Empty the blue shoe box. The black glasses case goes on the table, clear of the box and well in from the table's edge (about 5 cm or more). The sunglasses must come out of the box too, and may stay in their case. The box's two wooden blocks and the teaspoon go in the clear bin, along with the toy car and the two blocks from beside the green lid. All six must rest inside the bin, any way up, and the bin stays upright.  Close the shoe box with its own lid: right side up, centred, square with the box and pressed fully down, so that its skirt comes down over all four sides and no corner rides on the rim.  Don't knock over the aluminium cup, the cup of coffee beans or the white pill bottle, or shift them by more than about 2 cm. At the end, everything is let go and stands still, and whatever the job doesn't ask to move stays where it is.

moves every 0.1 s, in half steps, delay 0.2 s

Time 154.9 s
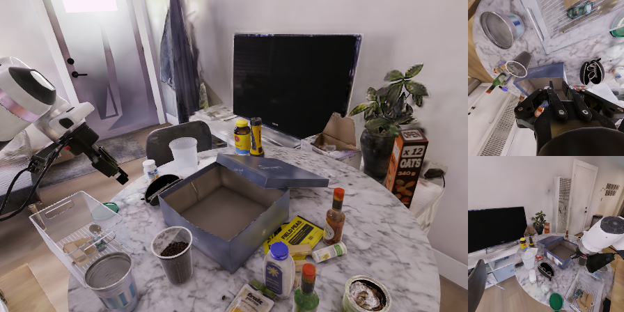C528 R419589392549587505455521587029e376455301

R577500518456452495505
R574500522458452498505
R574502522458454500500
R576502522458454498500
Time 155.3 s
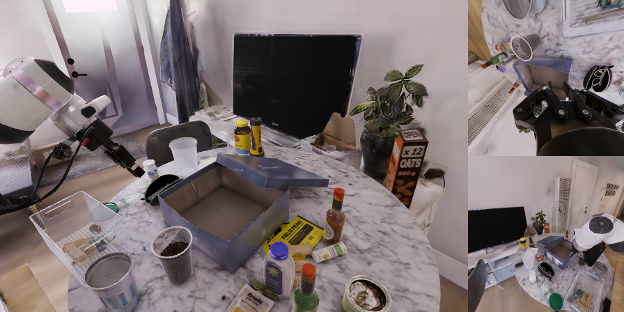C528 R428587395555583501439539569034e390455305

R579504518458452496500
R579506518458452496500
R577506516458452494500
R579508516457452491504
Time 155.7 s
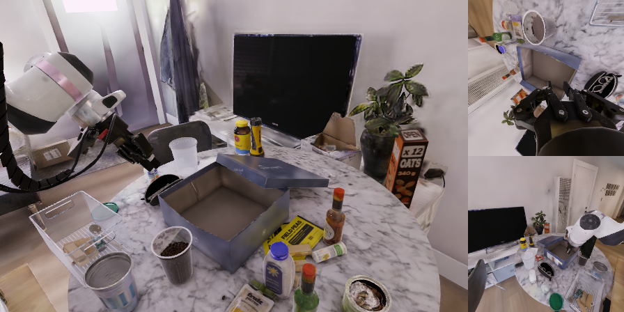C528 R438586400558581500428551547035e406457307

R579510514457450489500
R583514515459450488506
R587518513463450488500
R597526512472450483500
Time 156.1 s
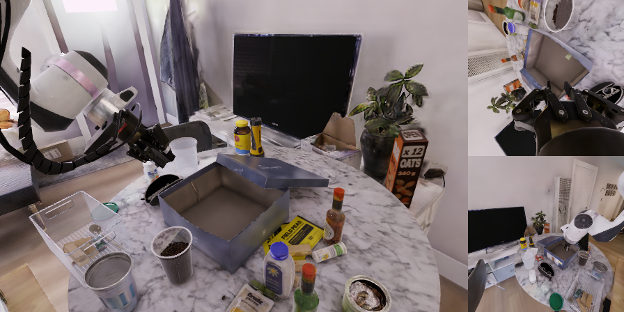C528 R447584404562578501423561521040e415459309

R605534513480450480500
R580534506486462484500
R578542504489462487512
R580546504490458483512
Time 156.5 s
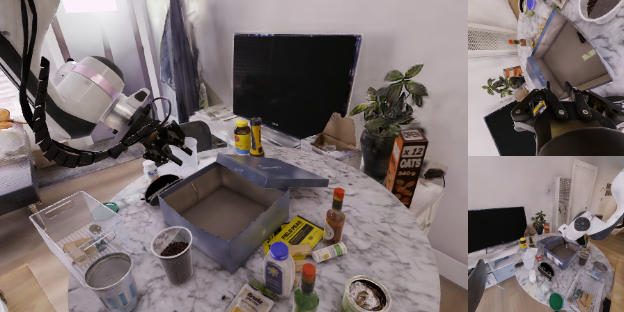C528 R459585407569572509428569498042e420462310

R566542501491466487509
R573550498492464485500
R576552500492460483500
R564546499493468487500
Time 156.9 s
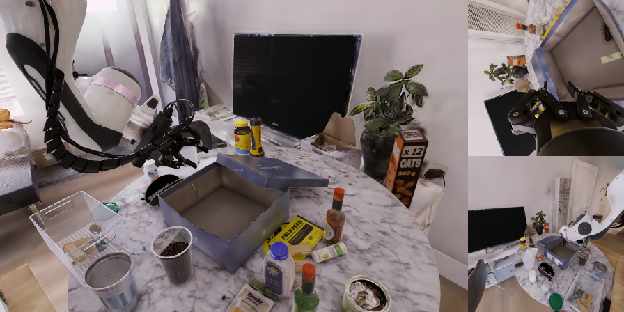C528 R470588410573565522437576484054e426465310

R567550497495470489500
R564548501497470490500
R564546503497470488500
R551544495497478494500
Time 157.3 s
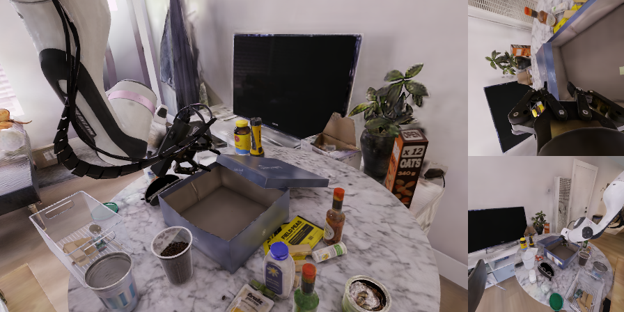C528 R479591412574558534448581473054e432468310

R545544493496482496500
R539540494496484496500
R539538492496484496500
R535538490496486498500
